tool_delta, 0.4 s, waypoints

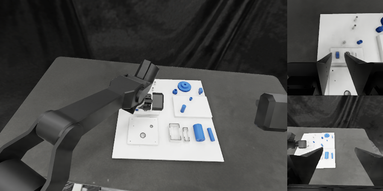R 301 261 187, 5 64 77, 100 0 -7, 86. L -15 487 349, 1 86 50, 100 1 -3, 32. Camera 547, 2 78 62, 100 -2 0

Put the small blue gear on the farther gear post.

R500500500500500500501 L553587537465520533499
